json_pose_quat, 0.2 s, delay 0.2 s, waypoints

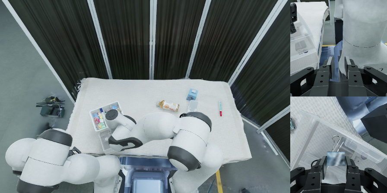R 239 173 157, 0 0 -100, -82 57 0, 29. L 77 380 189, -7 -89 -46, -100 8 0, 20. Camera -161 -24 1243, 56 3 -83, 3 -100 -2
{"right": {"position": [0.239, 0.173, 0.157], "rotation": [0.000, -0.465, 0.885, -0.001], "gripper": 0.029}, "left": {"position": [0.077, 0.380, 0.189], "rotation": [0.382, 0.580, -0.626, 0.354], "gripper": 0.020}}

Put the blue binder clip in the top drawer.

{"right": {"position": [0.240, 0.175, 0.155], "rotation": [-0.002, -0.464, 0.886, -0.001], "gripper": 0.000}, "left": {"position": [0.078, 0.380, 0.188], "rotation": [0.383, 0.578, -0.627, 0.355]}}
